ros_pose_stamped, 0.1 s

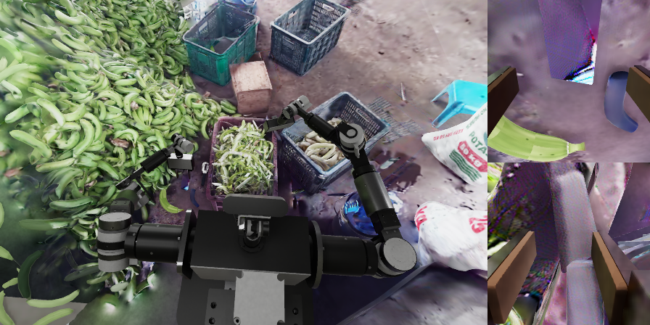R 724 -101 303, 36 13 -92, 34 -94 0, 32. L 511 402 82, -26 0 -97, 0 -100 0, 64. Camera -198 18 1527, 50 2 -87, 6 -100 1
right_pose: {position: {x: 0.7243, y: -0.1012, z: 0.3030}, orientation: {x: -0.966, y: -0.169, z: -0.192, w: 0.034}}
right_gripper: {position: 0.0320}
left_pose: {position: {x: 0.5111, y: 0.4015, z: 0.0823}, orientation: {x: 0.991, y: -0.001, z: -0.132, w: 0.001}}
left_gripper: {position: 0.0641}

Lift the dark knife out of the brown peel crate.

right_pose: {position: {x: 0.7250, y: -0.1031, z: 0.3031}, orientation: {x: -0.966, y: -0.169, z: -0.192, w: 0.034}}
right_gripper: {position: 0.0314}
left_pose: {position: {x: 0.5110, y: 0.4015, z: 0.0822}, orientation: {x: 0.991, y: -0.001, z: -0.132, w: 0.001}}
